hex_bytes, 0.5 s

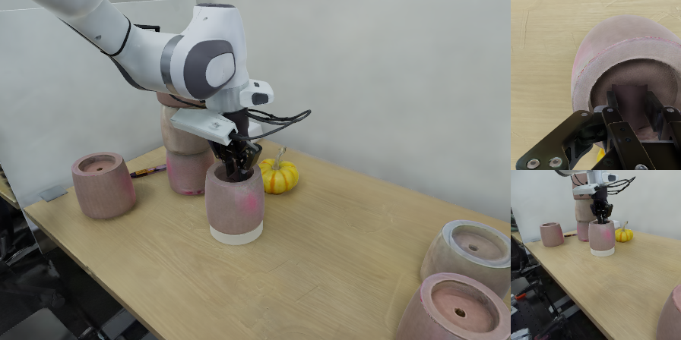R -42 397 629, 6 100 7, -80 0 60, 31. Camera 556, 0 52 85, 100 0 0

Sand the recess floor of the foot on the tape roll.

9067FD7F5800800800FFE
